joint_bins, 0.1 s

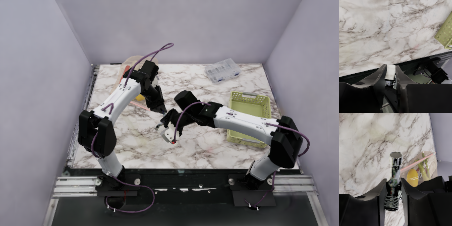R joints 55 93 71 -25 -28 -90, 220 88 186, -4 77 -64, 43 59 69, 24. L joints -24 97 88 -63 18 -38, 291 99 187, 14 -40 -91, 16 -89 42, 17. Camera -172 63 918, 52 0 -86, 0 -100 -1

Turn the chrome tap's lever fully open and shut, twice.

128 128 128 128 128 128 0 128 127 127 129 128 128 0
